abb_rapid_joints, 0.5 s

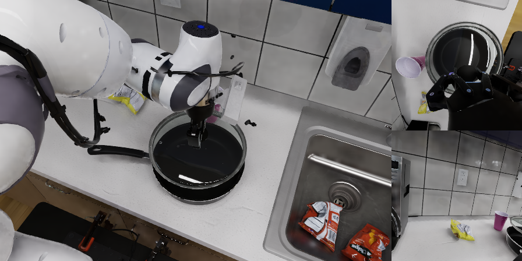R joints 9 -1 -23 -139 -1 137 -115, 466 -122 172, -1 -1 -100, -99 -15 1, 59. Camera -6 -304 873, 56 23 -80, 38 -93 0
MoveAbsJ [8.6,-0.9,-23.1,-138.8,-0.6,137.4,-115.2], vmax, fine, tool0;
g_MoveTo 58.6;

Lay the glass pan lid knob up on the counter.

MoveAbsJ [9.3,-1.5,-22.5,-139.4,-0.9,137.7,-113.7], vmax, fine, tool0;
g_MoveTo 18.6;
